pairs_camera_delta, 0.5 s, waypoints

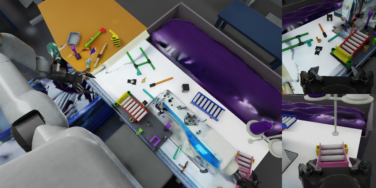R 555 397 993, 31 -49 82, 92 37 -12, 88. L -255 -48 1015, 74 22 64, 2 94 -34, 89. Camera 1086, 0 -34 -94

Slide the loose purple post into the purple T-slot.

R: position x=+6 y=-13 z=+21 rotation rx=-0.1 ry=-0.6 rz=-0.7 grip=+1 | L: position x=+0 y=+1 z=+1 rotation rx=-0.1 ry=+0.0 rz=+0.0 grip=+1
